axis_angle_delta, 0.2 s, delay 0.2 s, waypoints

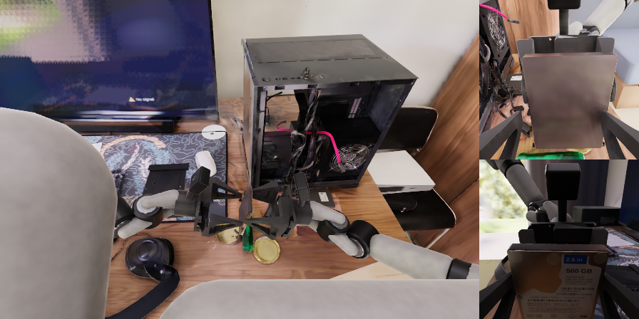R 356 39 170, 0 99 17, 100 0 0, 70. L 363 66 154, 0 -98 -19, -100 1 -2, 71. Base. Camera 64 60 616, 70 0 -71, 0 -100 0

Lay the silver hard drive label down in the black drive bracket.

right position: 0.1 -0.1 0.0; rotation: -1.00 0.05 -0.03 0.5; gripper: 5.8
left position: -0.4 0.0 -0.6; rotation: -0.79 0.22 0.57 0.4; gripper: 9.0
base: 0.0 0.0 0.0
